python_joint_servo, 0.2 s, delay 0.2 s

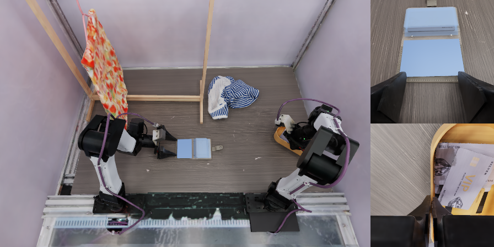R joints -33 92 56 -52 -17 -85, 232 -433 52, 18 23 -96, 79 -62 -1, 3. L joints -13 109 27 41 73 40, 249 86 28, 0 -98 -19, -100 0 0, 71. Camera -169 20 968, 50 1 -87, -1 -100 -2
right.servo_j([-0.575, 1.609, 0.971, -0.910, -0.296, -1.475])
right.gripper.move(0.003)
left.servo_j([-0.231, 1.910, 0.473, 0.723, 1.271, 0.699])
left.gripper.move(0.071)

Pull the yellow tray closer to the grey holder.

right.servo_j([-0.405, 1.481, 0.890, -1.010, -0.300, -1.688])
right.gripper.move(0.000)
left.gripper.move(0.070)
